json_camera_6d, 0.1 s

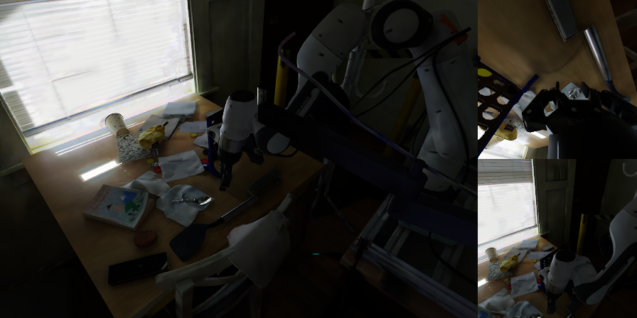R -57 82 1026, -20 75 63, 7 65 -76, 58. Camera 784, 1 -77 -63
{"arm": {"position": [-0.057, 0.082, 1.026], "rotation": [0.978, 0.105, 0.181, 0.070, 0.648, -0.759], "gripper": 0.058}}

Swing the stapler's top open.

{"arm": {"position": [-0.003, 0.064, 1.027], "rotation": [0.976, -0.023, 0.216, 0.183, 0.625, -0.759], "gripper": 0.057}}
